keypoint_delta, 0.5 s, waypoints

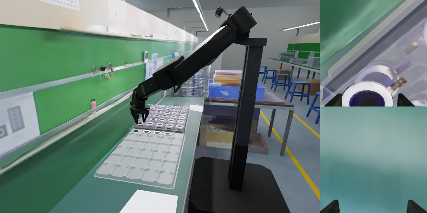R 125 347 1513, -26 96 1, 8 1 100, 57. L -119 431 1045, -2 100 2, 82 0 58, 45. Camera 472, 0 31 95, 100 0 0

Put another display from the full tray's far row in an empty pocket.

R500500500500500504499500495 L497498500492499495509500507
